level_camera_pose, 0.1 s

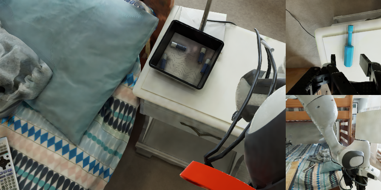R 341 880 334, 9 100 -3, -85 9 53, 46. Camera 1123, 0 91 41, 100 0 0
R585720334509600497415509553046

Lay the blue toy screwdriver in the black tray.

R583720339503600499415503553046
